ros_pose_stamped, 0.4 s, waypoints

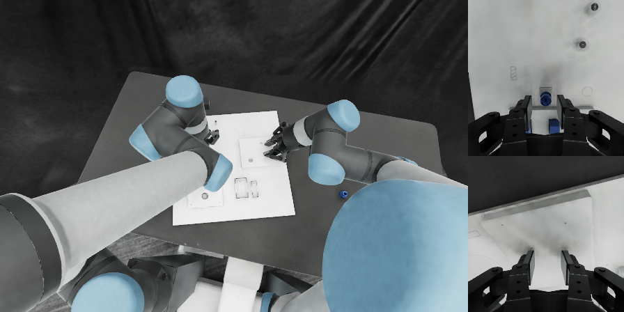R 476 -33 42, 0 50 -87, -100 0 0, 30. L 439 192 51, -1 0 -100, 26 -96 -1, 29. Camera 143 26 758, 37 7 -93, 18 -98 0
right_pose: {position: {x: 0.4755, y: -0.0329, z: 0.0420}, orientation: {x: -0.684, y: 0.683, z: 0.182, w: 0.183}}
right_gripper: {position: 0.0304}
left_pose: {position: {x: 0.4394, y: 0.1921, z: 0.0508}, orientation: {x: -0.991, y: -0.134, z: 0.003, w: 0.002}}
left_gripper: {position: 0.0289}

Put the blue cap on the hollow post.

right_pose: {position: {x: 0.4756, y: -0.0330, z: 0.0420}, orientation: {x: -0.684, y: 0.683, z: 0.182, w: 0.182}}
right_gripper: {position: 0.0305}
left_pose: {position: {x: 0.4409, y: 0.1926, z: 0.0914}, orientation: {x: -0.991, y: -0.133, z: 0.002, w: 0.002}}
left_gripper: {position: 0.0290}
